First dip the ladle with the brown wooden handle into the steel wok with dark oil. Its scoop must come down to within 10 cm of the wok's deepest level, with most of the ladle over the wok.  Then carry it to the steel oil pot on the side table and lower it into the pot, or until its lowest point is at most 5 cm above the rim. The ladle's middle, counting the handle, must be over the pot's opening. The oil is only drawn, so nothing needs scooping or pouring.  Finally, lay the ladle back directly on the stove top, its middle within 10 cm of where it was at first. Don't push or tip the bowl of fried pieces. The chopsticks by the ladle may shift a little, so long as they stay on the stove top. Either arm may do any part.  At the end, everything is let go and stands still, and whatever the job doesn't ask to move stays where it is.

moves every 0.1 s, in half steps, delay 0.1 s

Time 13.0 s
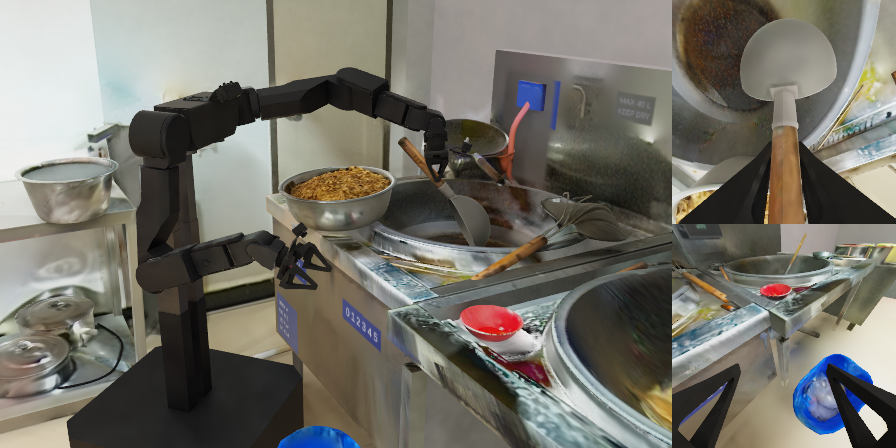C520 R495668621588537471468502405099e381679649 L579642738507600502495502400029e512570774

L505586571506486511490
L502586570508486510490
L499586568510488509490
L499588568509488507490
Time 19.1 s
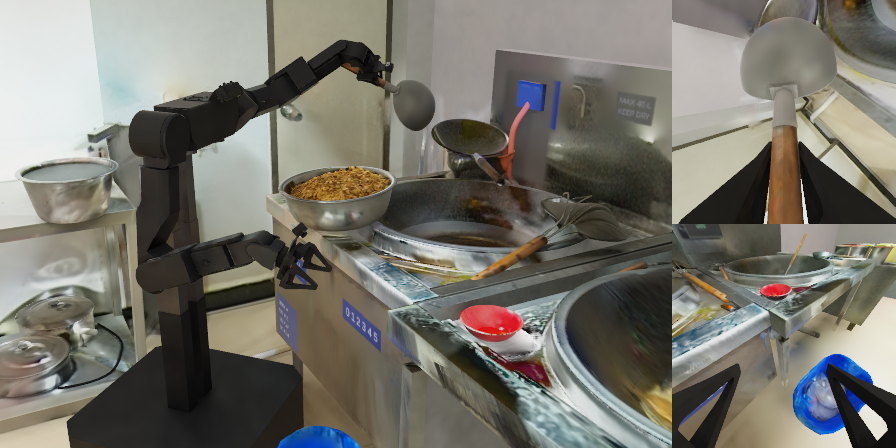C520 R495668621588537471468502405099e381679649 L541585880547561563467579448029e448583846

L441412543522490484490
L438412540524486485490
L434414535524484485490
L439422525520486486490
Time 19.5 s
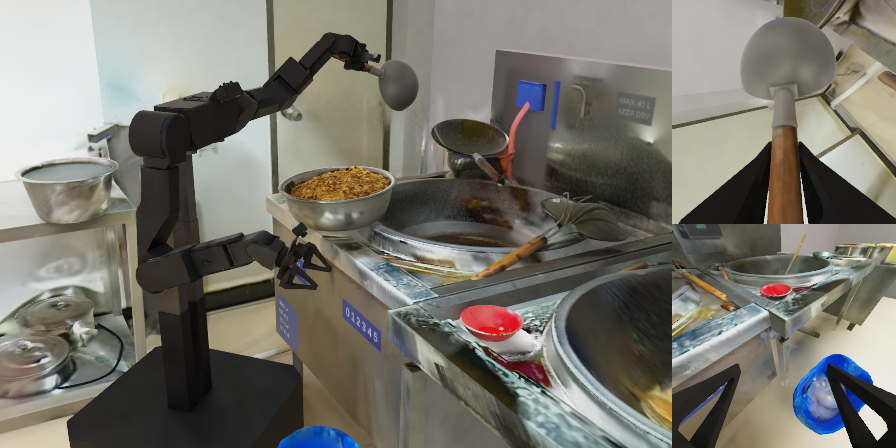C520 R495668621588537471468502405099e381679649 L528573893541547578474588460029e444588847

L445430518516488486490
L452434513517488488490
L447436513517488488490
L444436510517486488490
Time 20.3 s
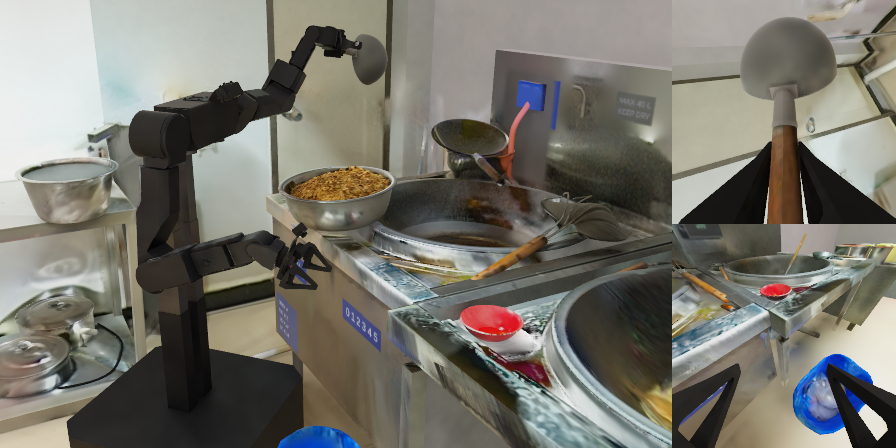C520 R495668621588537471468502405099e381679649 L504557904521528594486596474029e441593848

L437444502516482486490
L434446501517480488490
L434448499517480488490
L432450495514480486490
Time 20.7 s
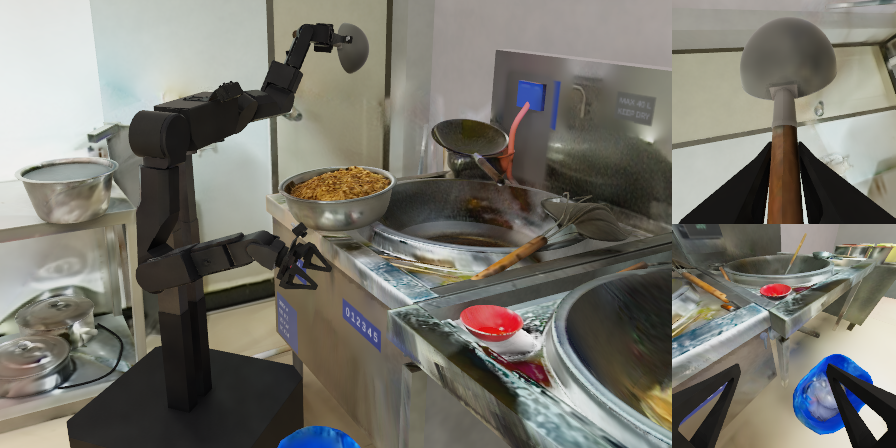C520 R495668621588537471468502405099e381679649 L491551908506519598492598481029e440596848

L431452493515480488490
L431452493516480486490
L433458491514480486490
L431458487515478488490
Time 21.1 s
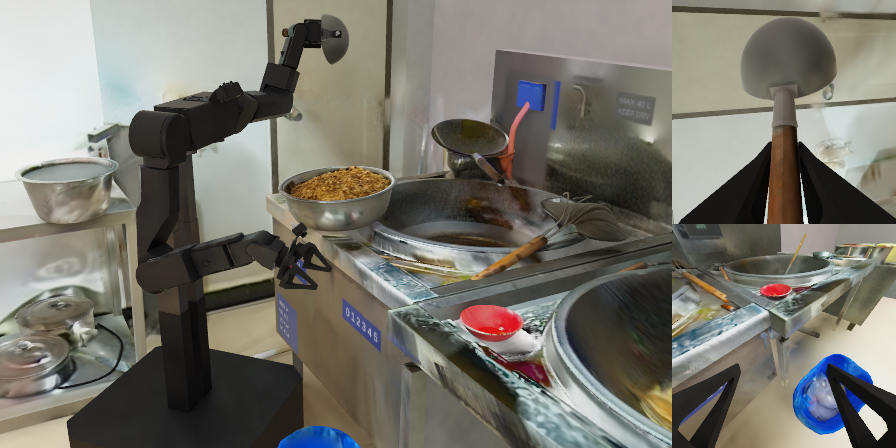C520 R495668621588537471468502405099e381679649 L477546910491513599499599487029e439598848

L435458485516478490490
L436462481516478490490
L433464480515478488490
L433464480516478490490
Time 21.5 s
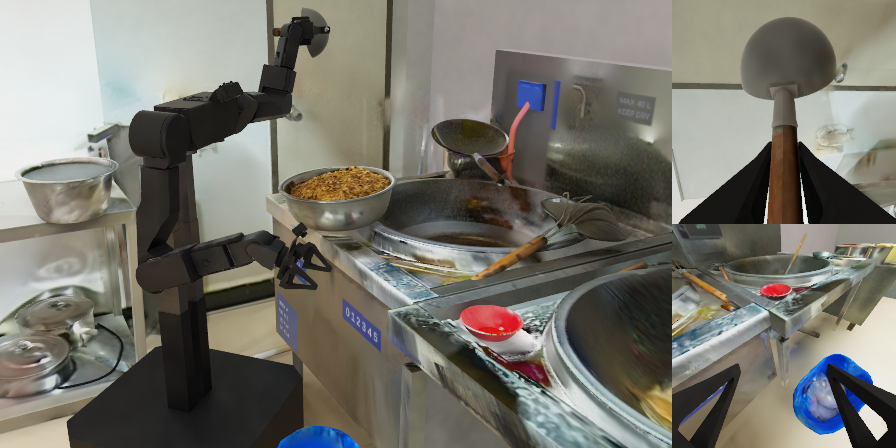C520 R495668621588537471468502405099e381679649 L463543910475509596506600493029e438600848

L435468475514478491490
L437470472514478493490
L434470471514478493490
L433474469514478493490
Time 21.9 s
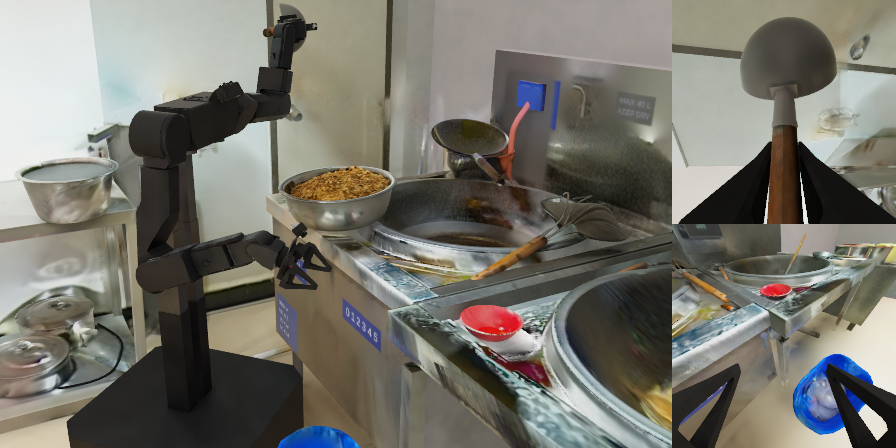C520 R495668621588537471468502405099e381679649 L448541909458506591511599499029e437601848

L435476466512476493490
L436476466512478493490e508504499
L438478465512478491490e512502498
L439484463510480488490
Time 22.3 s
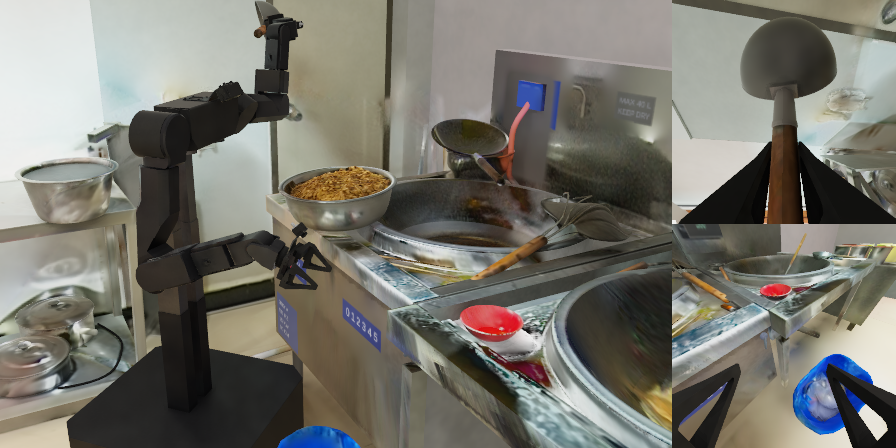C520 R495668621588537471468502405099e381679649 L433540905442504581513599504029e436603848

L441480462510478492490
L437484461509478490490
L438488459510476492490
L443486459511476494490
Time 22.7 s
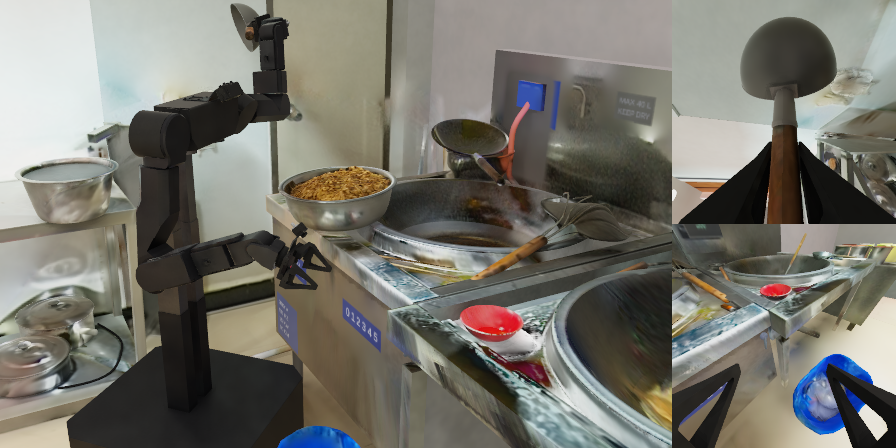C520 R495668621588537471468502405099e381679649 L419541901430508571518598507029e437605847

L442488457509476495490
L444492457508476493490
L448492457509478495490
L446496456507478495490
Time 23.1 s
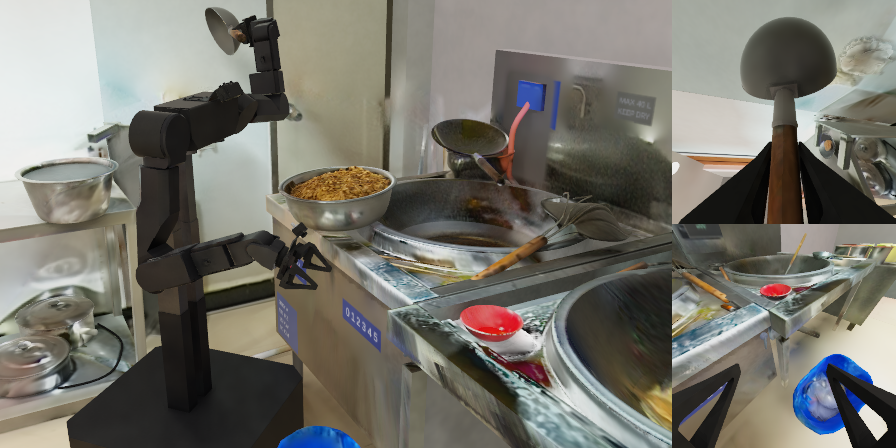C520 R495668621588537471468502405099e381679649 L405544895418512556522597511029e436606847

L447498453507476495490e506500500
L449500455506476493490e508500499
L453506460505480492490
L449508459504480494490
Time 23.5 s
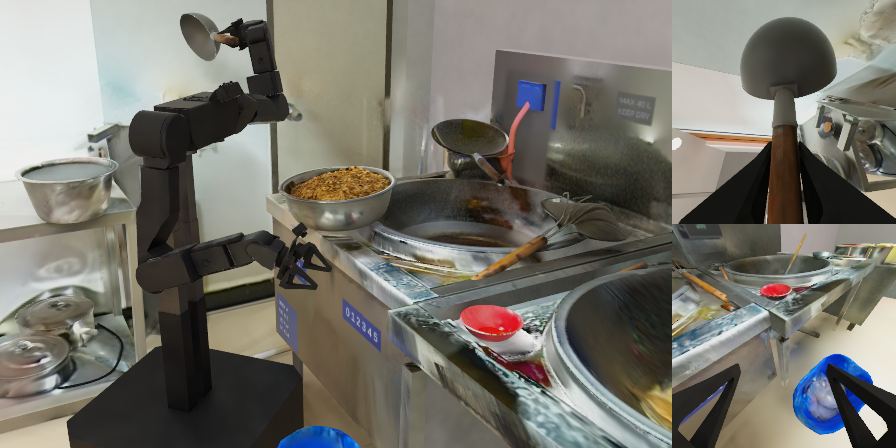C520 R495668621588537471468502405099e381679649 L393548887410516541524596514029e436608847

L451504452505478496490
L453504453506480498490
L451506452506478498490
L453506453504478499490
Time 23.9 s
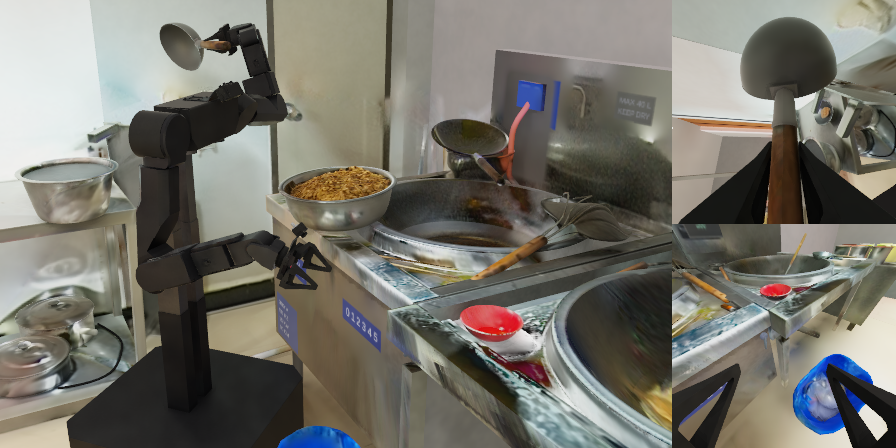C520 R495668621588537471468502405099e381679649 L381553880406522526527595515029e434610847

L453508453504480499490
L453508453504480499490
L454506451504480499490e487506500
L455508453504480499490e485506499
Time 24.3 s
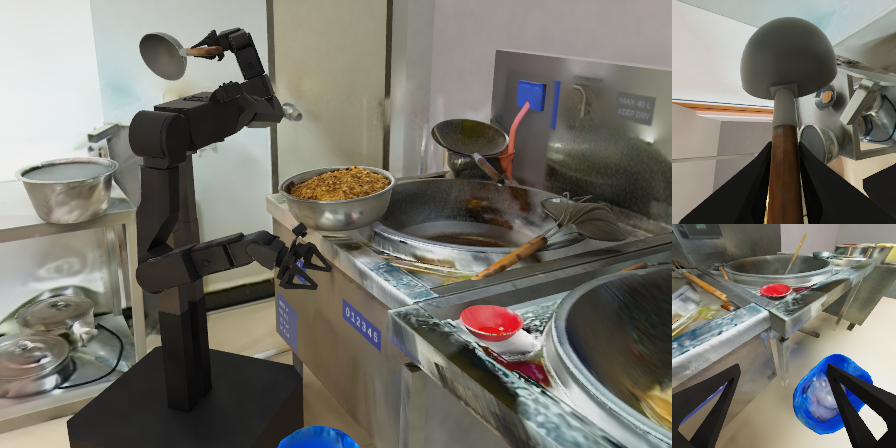C520 R495668621588537471468502405099e381679649 L370559872404526511528595516029e431612846

L458508454504482501490
L460502455504482501490
L474496465505486502490
L483492472505490502490
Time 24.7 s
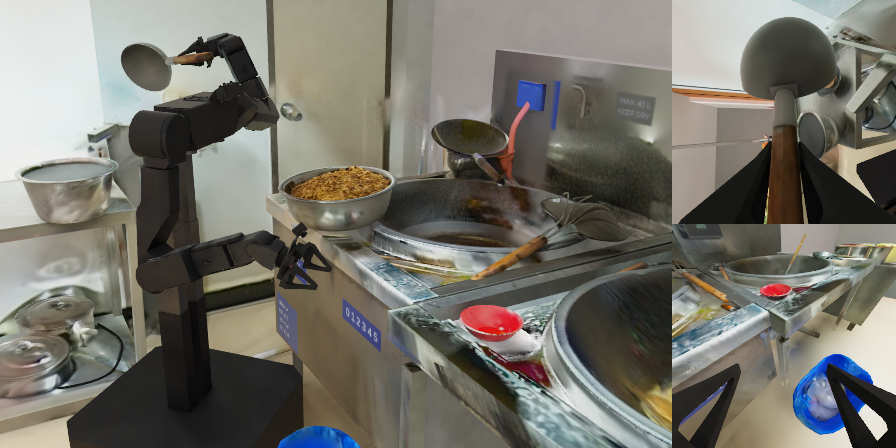C520 R495668621588537471468502405099e381679649 L360565865405531498530594517029e427615846

L487488475506492504490
L483490472506490504490
L485490476506492504490e474504499
L490486478506492504490e477502500
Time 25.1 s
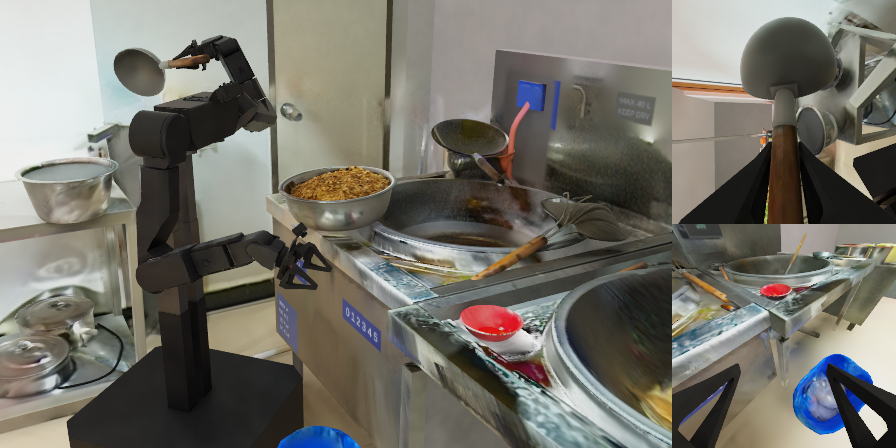C520 R495668621588537471468502405099e381679649 L356568861406532493531593518029e425616846

L493480481507494506490
L497482486506496504490
L497480486507498506490
L496482484507496506490
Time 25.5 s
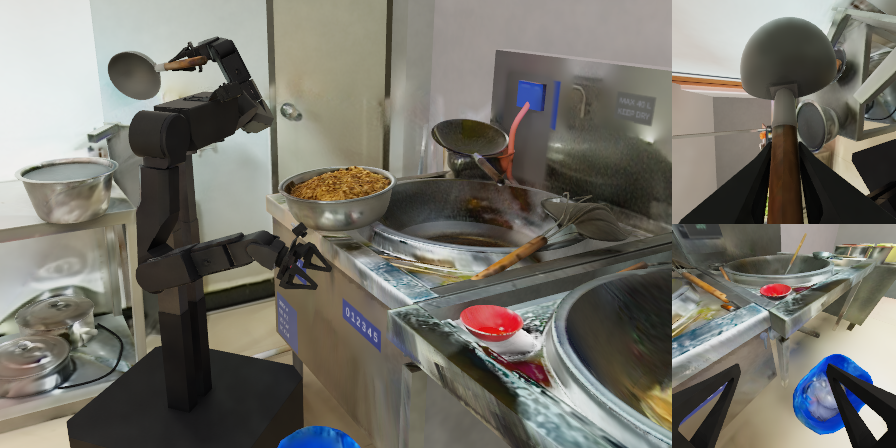C520 R495668621588537471468502405099e381679649 L354569859406533489531593518029e423617845

L496482484507494506490
L500480489507496506490
L504476494505500507490
L506476493505500507490
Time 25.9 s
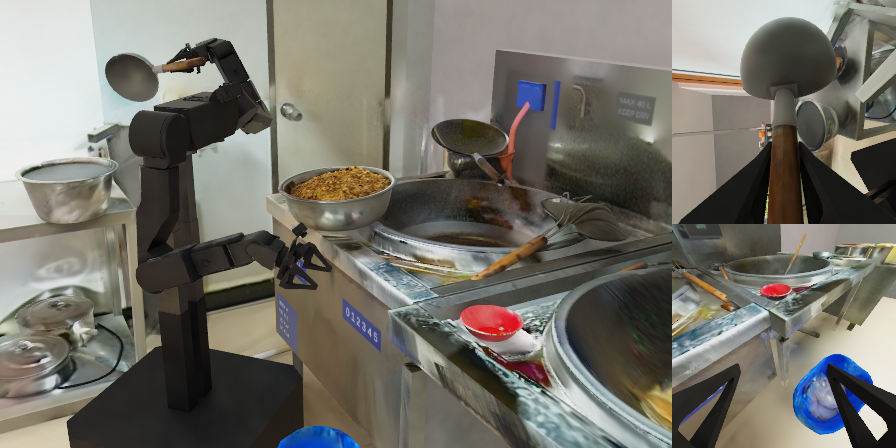C520 R495668621588537471468502405099e381679649 L352570858407534488531593519029e422617845

L506476493507500506490
L506476493507500506490
L506476493507500506490
L507480495506500504490
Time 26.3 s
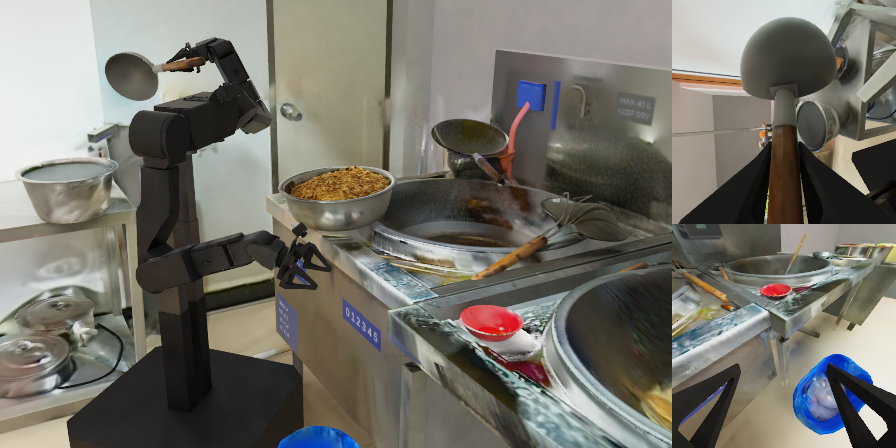C520 R495668621588537471468502405099e381679649 L352569857406533488530593519029e421617845

L506488498
L502492499
L503494501
L503496501
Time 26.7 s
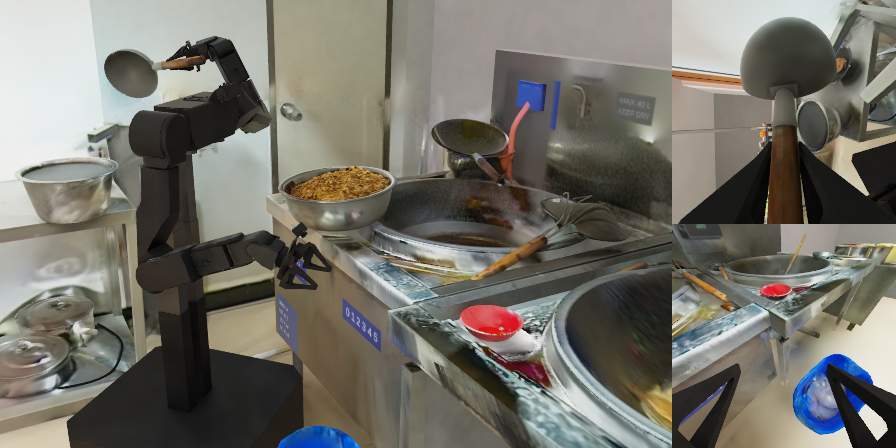C520 R495668621588537471468502405099e381679649 L352568857406532488529593521029e421617845

hold
hold
L483510489506498498490
L466522478511496496490
L450536463512492493490
